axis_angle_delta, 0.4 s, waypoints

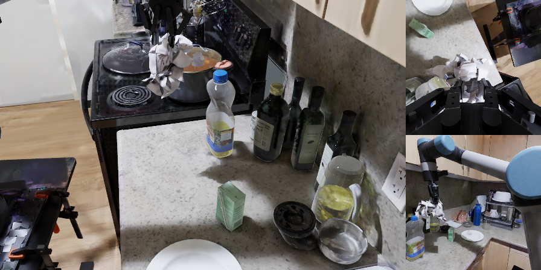R 551 151 391, -14 -11 -98, -94 33 10, 28. Camera 578 -691 719, 7 80 -60, 100 -9 0

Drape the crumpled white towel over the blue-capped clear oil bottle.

position: -1.4 -0.7 -0.2; rotation: -0.32 0.32 0.89 17.3; gripper: 0.0
